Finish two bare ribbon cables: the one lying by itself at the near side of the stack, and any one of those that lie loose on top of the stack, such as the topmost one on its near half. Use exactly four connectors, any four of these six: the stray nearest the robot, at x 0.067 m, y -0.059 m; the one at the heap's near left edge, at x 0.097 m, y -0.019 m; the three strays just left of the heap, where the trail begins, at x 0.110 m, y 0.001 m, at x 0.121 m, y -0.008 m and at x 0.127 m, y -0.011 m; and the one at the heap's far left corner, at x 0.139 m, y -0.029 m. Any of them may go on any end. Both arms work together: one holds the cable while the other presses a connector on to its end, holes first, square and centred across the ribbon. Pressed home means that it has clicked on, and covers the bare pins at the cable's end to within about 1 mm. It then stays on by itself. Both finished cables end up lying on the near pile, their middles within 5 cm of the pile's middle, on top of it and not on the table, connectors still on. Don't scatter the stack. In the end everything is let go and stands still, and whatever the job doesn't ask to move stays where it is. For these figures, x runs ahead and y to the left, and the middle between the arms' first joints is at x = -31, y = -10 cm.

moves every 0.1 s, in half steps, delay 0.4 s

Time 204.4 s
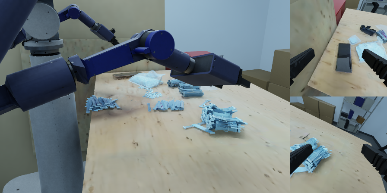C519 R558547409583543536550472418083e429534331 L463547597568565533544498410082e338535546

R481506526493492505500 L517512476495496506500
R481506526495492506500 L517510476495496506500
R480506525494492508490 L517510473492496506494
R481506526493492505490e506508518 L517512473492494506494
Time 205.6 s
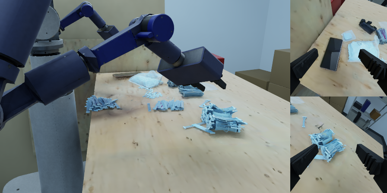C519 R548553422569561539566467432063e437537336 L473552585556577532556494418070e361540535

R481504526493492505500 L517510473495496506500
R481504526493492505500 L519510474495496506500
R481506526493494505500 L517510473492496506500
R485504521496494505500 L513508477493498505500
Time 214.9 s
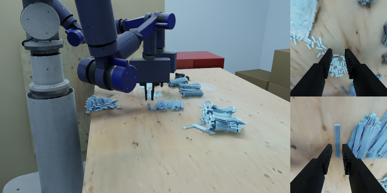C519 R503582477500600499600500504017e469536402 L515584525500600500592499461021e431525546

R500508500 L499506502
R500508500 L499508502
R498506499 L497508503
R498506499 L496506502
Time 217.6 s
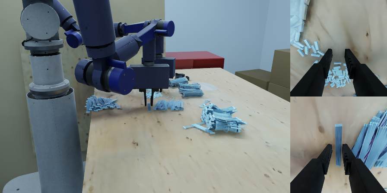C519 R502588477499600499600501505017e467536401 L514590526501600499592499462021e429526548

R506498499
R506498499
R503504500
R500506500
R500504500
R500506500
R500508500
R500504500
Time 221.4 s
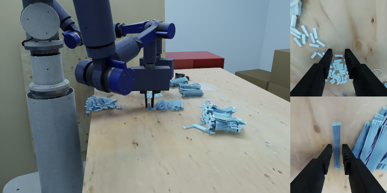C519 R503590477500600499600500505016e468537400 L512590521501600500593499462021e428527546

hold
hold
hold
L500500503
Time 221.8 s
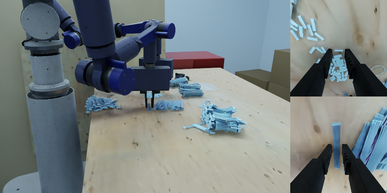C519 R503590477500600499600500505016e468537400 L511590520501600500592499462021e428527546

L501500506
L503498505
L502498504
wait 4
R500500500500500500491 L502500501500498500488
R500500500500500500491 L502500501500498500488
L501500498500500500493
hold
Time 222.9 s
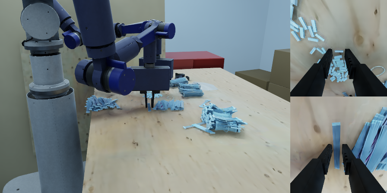C519 R503590477500600499600500505016e468537400 L511590520501600499593499462021e428527546

hold
hold
L500500500500500497506
hold
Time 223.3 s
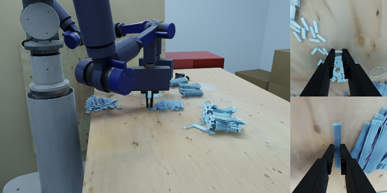C519 R503590477500600499600500505009e468537400 L511590520500600500593500463011e428527547

hold
hold
hold
hold
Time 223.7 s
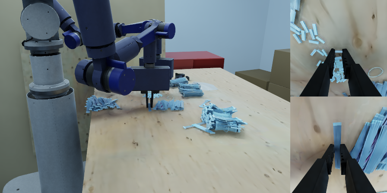C519 R503590477500600499600500505009e468537400 L512589521502600500593499463011e428527547

R500490500 L500486500
R500478500 L501474498500504500500
R502472501504500501500 L500478497500514500500
R500472503507500501500 L498486496498522499500
R500474503507500501500 L498490496498522499500
R499476504514498501500 L497492495498528499500
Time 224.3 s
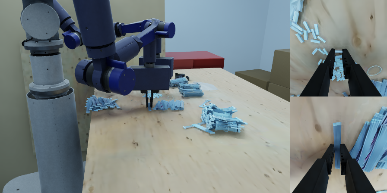C519 R503587476499600499600501504009e468537400 L511587520501600500592499460012e428527547

R498476506522498505500 L495492493498536499500
R496478507523498506500 L495490493498536499500
R499480507523498503500 L496490492497536497500
R499480507523498503500 L496490492497536497500
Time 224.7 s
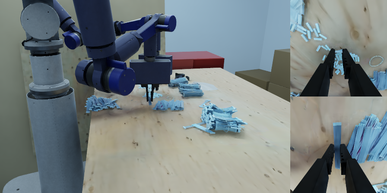C519 R503582477499600506600501505009e467537399 L510585519501600498584498445012e428527548

R498480506525498505500 L495492493498536499500
R498480506525498505500 L495492493498538499500
R498480506522498505500 L495490493497538497500
R498480509522498505500 L496490492495536496500
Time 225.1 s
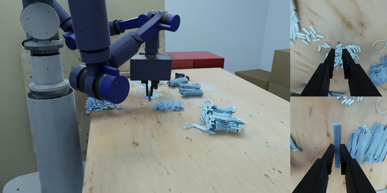C519 R503577479495596526600503508009e464540392 L509583517502600496562496422012e428527552

R498478509523498503500 L496490492494534495500
R498478506525498505500 L495490491494534492500
R498480506525498505500 L494490492494536492500
R499480507523498503500 L494490492494536492500
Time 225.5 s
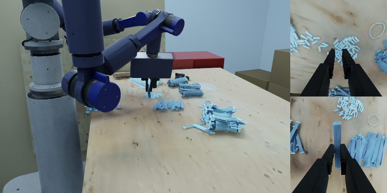C519 R502572481491590542599505510009e461541387 L508581515503600493538492408012e428527555

R499480507522498505500 L496490492494534492500e490506512
R498478506522498505500 L495492491492534494500e491506511
R498478506525498505500 L493492489492536494500
R499478507525498505500 L495490491492534491500
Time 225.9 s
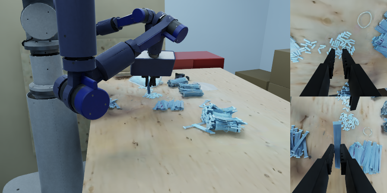C519 R502568483488582556599506513009e457543382 L508578514506599488514487402012e427527559

R498480506522498505500 L495488491490534490500
R498480506522498505500 L495488491489532488500
R499478507525498505500 L495488491487530484500
R499478507525498505500 L494490492487530484500
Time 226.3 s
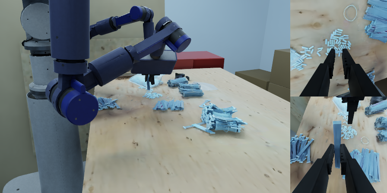C519 R501562485484569570598506516009e453543378 L507575511508597479483481403012e425528563

R498478506522498505500 L492490491487530484500
R498478506522498505500 L493490489487530484500
R499478507525498505500 L493490489487530484500
R499480507525498505500 L495488491486528483500
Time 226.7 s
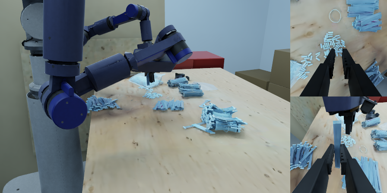C519 R501558486481557580598506519009e451544376 L506573509512595470461477411011e422530568

R498478506523498506500 L495488491486528483500
R498478506523498506500 L493490489482524480500
R499478507523498503500 L493488489479522478500e457516511
R499476507522500505500 L490490490479520478500
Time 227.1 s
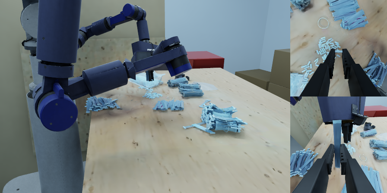C519 R500553488477540589597505523009e447544375 L505570506516588456436475427011e416531573

R499476507523498506500 L492488488479518478500
R498478506525498505500 L492488488481518476500
R501478506525498505500 L492488488478518477500
R498476506523498506500 L492488488477518478500
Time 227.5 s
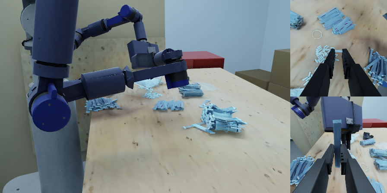C519 R500548489475523594597504525009e445544376 L503568504521578441421478443011e409534576

R499476507522498505500 L493488489477514478500
R499476507523498503500 L493486489474510478500
R499476507525498505500 L492488488471506479500
R499476507523498506500 L492488488468504479500
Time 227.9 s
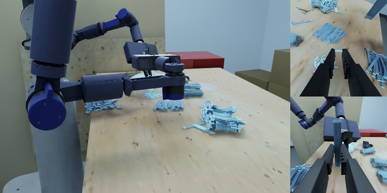C519 R500543490473505596596503527009e443543379 L502564501525563426410486459011e402536578

R499476504523498506500 L492486488470504480500
R500486503513498503500 L493484486470504480500
R500496503 L493486486470504480500
L495492493482502490500
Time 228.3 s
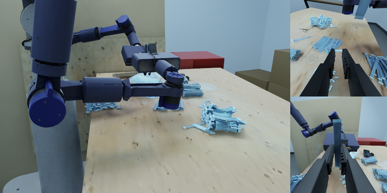C519 R499538492471487595596501529009e443543383 L501561499529541414406494466011e395539576

L498490496493500499500
L499486494496502499500
L501488496
L500488497
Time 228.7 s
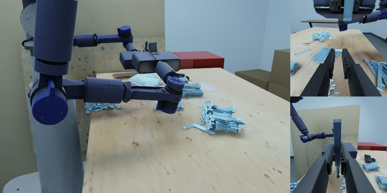C519 R500537492471484594596501530009e443543385 L499560497530524408405499469011e391540573

L498488499498500499500
L500490497
L500492497498500499500
L501492498
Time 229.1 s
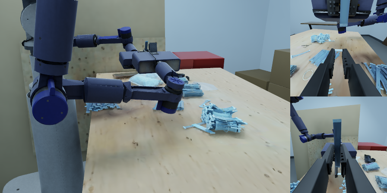C519 R500537492471484594596501530009e443543385 L499557496529522407405499470012e391540572

L500492500
L498494499498500499500
L500494497
L500494497
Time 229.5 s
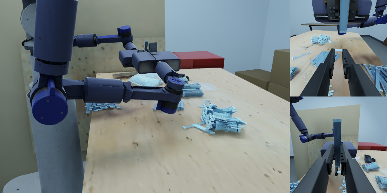C519 R500537492471484594596501530009e443543385 L499555496530521407405499470012e391540572

L498494499498500499500
L500492500
L501492498
L500492497498500499500
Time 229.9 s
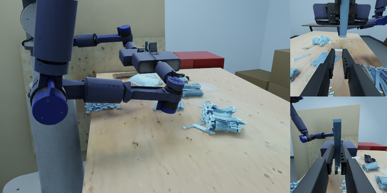C519 R500537492471484594596501530009e443543385 L499554496530520407405500470012e391540572

L498494499
L498494499
hold
hold
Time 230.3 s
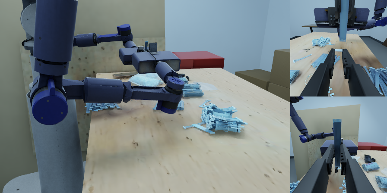C519 R500537492471484594596501530009e443543385 L500552495530519406405500469012e391540572

hold
hold
R502500501
R503500505
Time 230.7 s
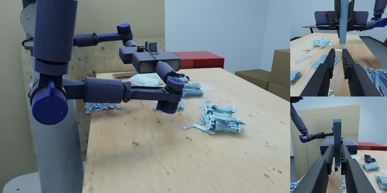C519 R500537492471484594596501530009e444543385 L500551495530518406405500470012e391540572

R505498507
R502498507
R502500507
R503500505
R502498504
R502500501
hold
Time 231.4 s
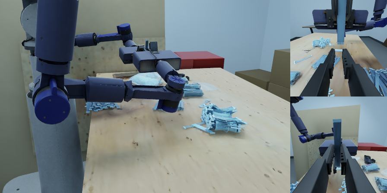C519 R500537493471483594595501530009e444543386 L500551495530518406405500470012e391540572

hold
L501498498
L501494498
L500494500
L500494500
L501496498
L501496498
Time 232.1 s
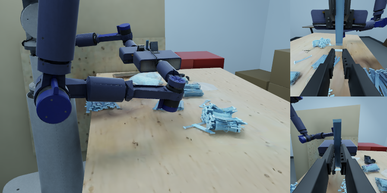C519 R500537494471483594595501530009e445543386 L500551495530518406405500469012e391540572

L501494498
L500494500
L500494500
L500496500
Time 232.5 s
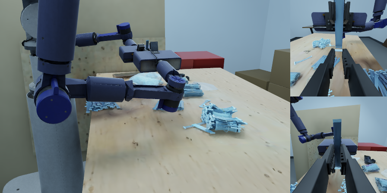C519 R500537494471483594595501530009e445543386 L500550495530518406405500469012e391540572

L500494497
L500494497
L501492498
L501492498
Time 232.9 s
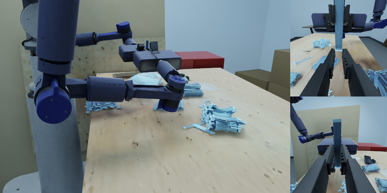C519 R500536494471483594595501530009e445542386 L500549495530518406405500469012e391540572

L501494498
L500494497
L500492497
L501490498
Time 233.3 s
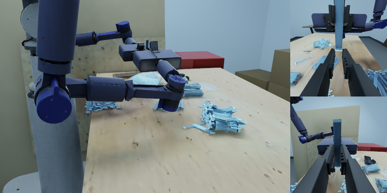C519 R500536494471483594595501530009e445542386 L500549495530519407405500469012e391540572

L500490497
L500494497
L500500500
hold
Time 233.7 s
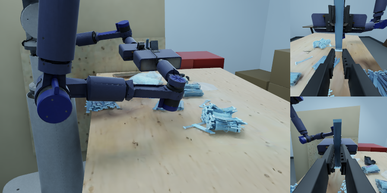C519 R500535494470482594595501530009e445542386 L500548495531519407405500469012e391540572

hold
hold
hold
L500498500500500500514
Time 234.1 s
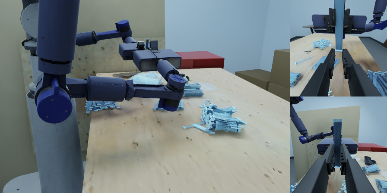C519 R500536494470483594595501530009e445542386 L500548495531519407405499469012e391540572

L500498500500500500511
L500498500500500500505
L500502500
hold
hold
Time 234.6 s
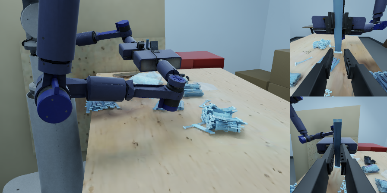C519 R501536494471483594595500530009e445542386 L499547495530518406405499469024e391540572

L497504510
L494508521503500500500
L494510523
L495518522516500506500
L495524519528500510500
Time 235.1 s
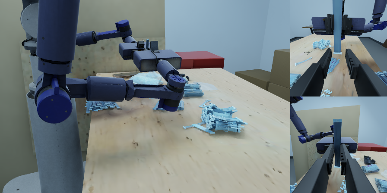C519 R501536494471483594595500530009e445542386 L499547495530518406405500470023e391540573

L497514513519500505500
L498516509521500506500
L498522509531500513500
R500500500489492542500 L500524510535500511500
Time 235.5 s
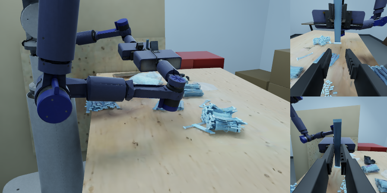C519 R501536494471483594595500530009e445542386 L498550499529530409405499469023e392539577

R499500502474484585500 L500526513536500509500
R500500500471484592500 L498528512535500511500
R500500500471484592500 L498528512535500511500
R500500500484490551500 L499514507521500506500
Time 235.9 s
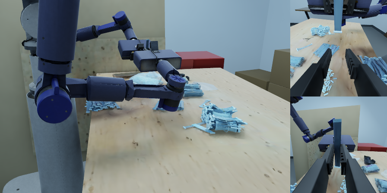C519 R501537494471483594594515532009e445542387 L497555501526549417405497469023e395537581

R500498500485490550500 L502514507519500505483
R500500500475486581500 L500524510528498510483
R500500500484490554500 L501516506521500506493
R500498500486492548500 L502516504519500505500e521496487
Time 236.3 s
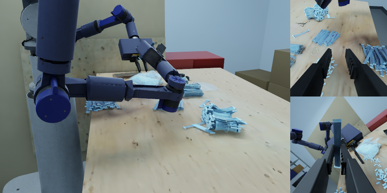C519 R501537494471483594558575531009e444542387 L497560503522569431405497468018e403534583

R500498500478488568500 L499526507525498507500e527494483
R500500500482488557500 L499520504521500506500
R500500500483488559500 L499520507521500506500
R500500500480488569500 L498526509525498507500
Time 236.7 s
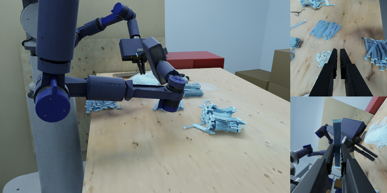C519 R501537494471483594513597521009e444542388 L497565505518581444406497466004e409532582

R500500500482490557500e501502496 L501522506523500506500
R502500501482490557500e504502493 L501522506523500506500
R500500500481488564500 L499524507523498506500
R499498502482488560500 L499524507522498508500
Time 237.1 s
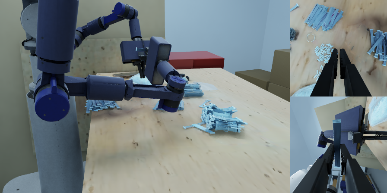C519 R501536494471483594470595508009e444542389 L496569506514589457406498465003e414531580

R500500500484490554500 L501522506521500506500
R500500500486492548500 L501520506519500505500
R500500500487492544500 L499518504516500506500
R500500500487492538500 L499516504515500504500
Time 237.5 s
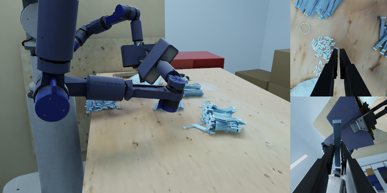C519 R501537494471483594431571491009e444542389 L496575508509596472407498464003e420529576

R500500500490494528500 L500512503510498503500
R500500500493496525500 L500510503509498502500
R500500500492496529500 L499512502510500503500
R500500500491494526500 L499512502510500503500
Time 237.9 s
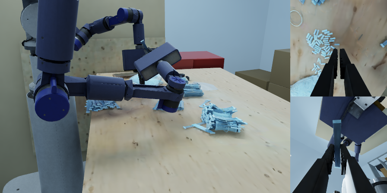C519 R501537494471483594411540480009e444542389 L496579509505599485407499463003e425527572

R500498500494496523500 L500510503509500502500
R500500500494496523500 L500510503507500504500
R500500500494496521500 L500508503507500504500
R500500500494496516500 L500506500507500501500
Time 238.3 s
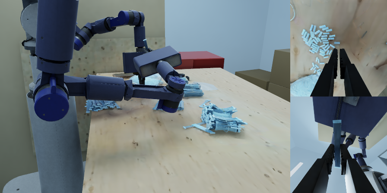C519 R501537494471483594405520474009e443542389 L495581509503600492407500463003e427526569

R500500500494498516500 L500508500506498502500
R500500500496498515500 L499506502506498502500
R500498500498498506500 L499504502
R500498500 L497506500
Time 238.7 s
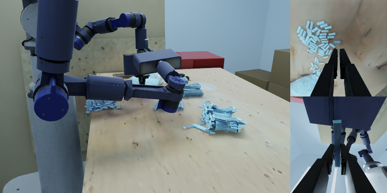C519 R501537494471483594404505471009e443542389 L495583510501600498407500462003e429525567

L496506499
L496506499
L497506500
L498504499
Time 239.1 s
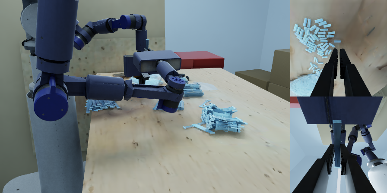C519 R501537494471483594404500470009e443542389 L495584510501600500408501462003e430524566

L498504499
L497506500
L497508500
L497504500
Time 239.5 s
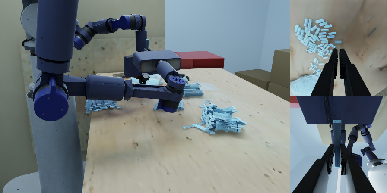C519 R501537494471483594404500470009e443542389 L495584510501600500408501462003e430525566

hold
hold
hold
hold
